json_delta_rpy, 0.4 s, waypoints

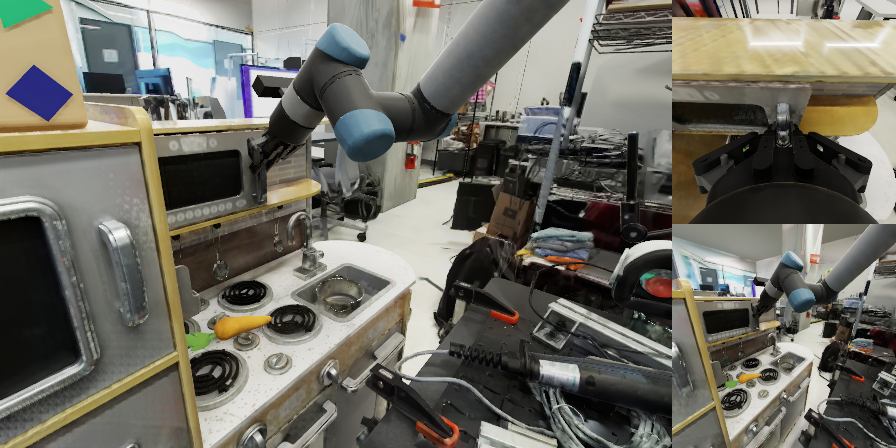R 755 -7 341, 71 3 -71, 5 -100 0, 17. Camera 198 403 473, 61 -71 -35, -75 -66 3

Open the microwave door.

{"arm": {"position": {"x": -18.4, "y": 2.2, "z": 1.0}, "rotation": {"roll": -0.3, "pitch": -0.1, "yaw": -3.1}, "grip": 0.00}}
